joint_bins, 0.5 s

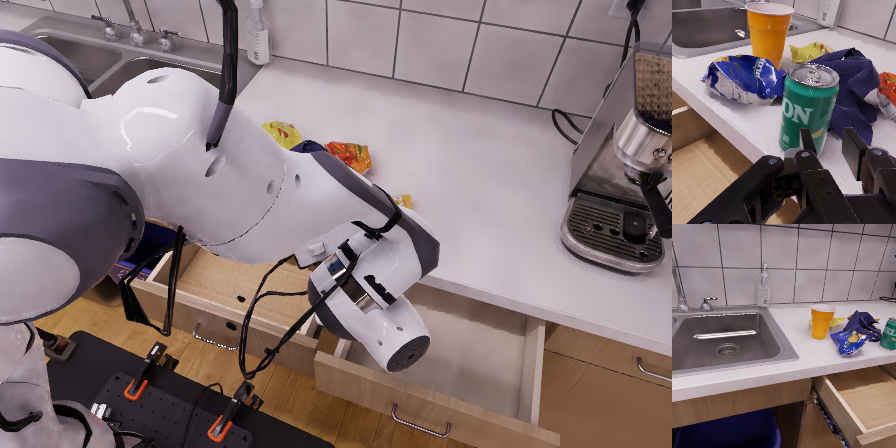R joints -39 15 -5 -138 82 104 19, 486 -143 284, 66 70 -29, 74 -66 11, 27. Camera 3 -385 942, 59 24 -77, 38 -92 0

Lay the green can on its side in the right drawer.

128 138 130 133 133 121 131 79
